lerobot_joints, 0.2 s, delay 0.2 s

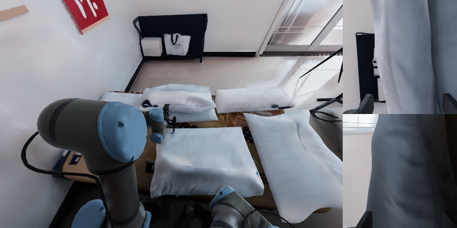R joints 49 -139 -132 -93 63 -88, 111 -70 119, 97 -25 4, 3 -1 -100, 87. L joints -94 -118 -114 -146 -89 -90, 659 125 216, 95 -11 -30, -30 3 -95, 88. Camera 68 -3 907, 62 11 -78, 12 -99 -5
{"right_j1.pos": 49.4, "right_j2.pos": -138.9, "right_j3.pos": -131.8, "right_j4.pos": -92.7, "right_j5.pos": 62.6, "right_j6.pos": -88.5, "right_grip.pos": 99, "left_j1.pos": -93.7, "left_j2.pos": -117.7, "left_j3.pos": -113.6, "left_j4.pos": -145.5, "left_j5.pos": -88.9, "left_j6.pos": -89.6, "left_grip.pos": 100}

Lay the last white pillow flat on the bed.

{"right_j1.pos": 49.4, "right_j2.pos": -138.9, "right_j3.pos": -131.8, "right_j4.pos": -92.7, "right_j5.pos": 62.6, "right_j6.pos": -88.5, "right_grip.pos": 100, "left_j1.pos": -93.9, "left_j2.pos": -120.8, "left_j3.pos": -108.9, "left_j4.pos": -147.3, "left_j5.pos": -89.1, "left_j6.pos": -89.6, "left_grip.pos": 100}
